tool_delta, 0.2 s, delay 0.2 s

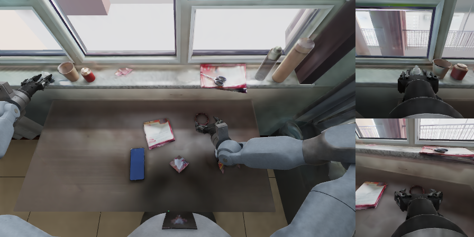R 140 850 395, -21 60 77, 96 0 26, 100. L -667 690 564, 0 39 92, 100 0 -1, 51. Camera 906, 0 91 43, 100 1 0

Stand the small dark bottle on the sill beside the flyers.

R500500500500500500501 L501500500501500500478
